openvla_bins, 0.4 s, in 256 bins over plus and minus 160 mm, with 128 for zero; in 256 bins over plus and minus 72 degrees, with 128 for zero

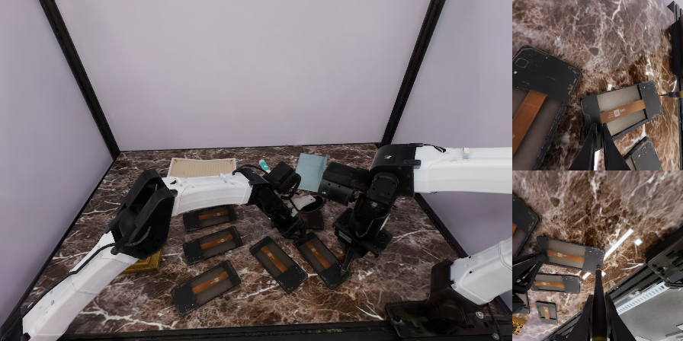R 213 185 570, -1 77 64, 68 48 -56, 15. L 129 187 717, 62 68 39, 27 28 -92, 4. Camera 622, -1 -78 -63

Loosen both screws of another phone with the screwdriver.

130 131 131 127 129 126 0 128 128 128 128 128 128 8
